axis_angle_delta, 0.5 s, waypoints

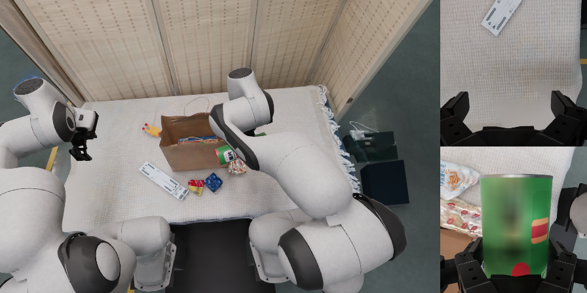R 321 -162 299, -20 -14 -97, -94 -25 23, 63. L 327 420 341, 0 -1 -100, -100 2 0, 85. Camera -122 -35 1132, 47 -2 -88, -6 -100 -1

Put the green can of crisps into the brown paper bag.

right position: 8.9 14.7 3.7; rotation: 0.36 -0.59 -0.72 15.8; gripper: 5.3
left position: 0.0 0.0 0.0
